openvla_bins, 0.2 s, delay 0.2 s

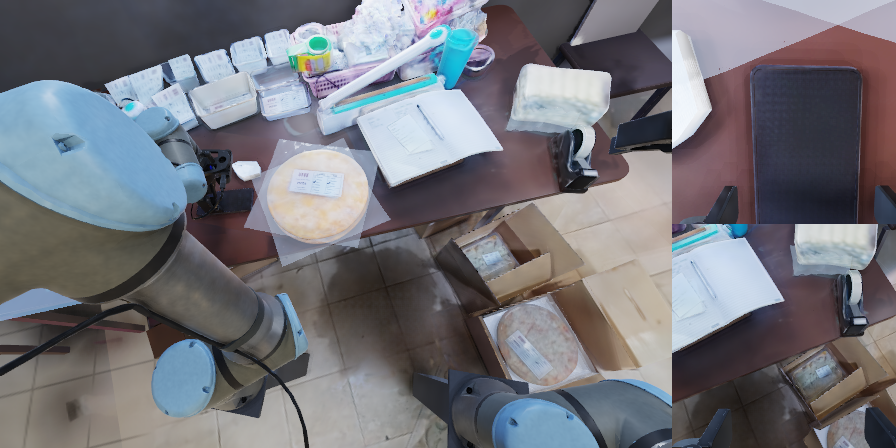R 395 -93 370, 16 -7 99, 98 12 -15, 87. L -332 -77 865, 9 40 91, 7 91 -40, 88. Camera 760, -8 -40 -91

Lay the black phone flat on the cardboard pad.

128 128 128 128 128 128 255 129 131 133 128 128 128 255
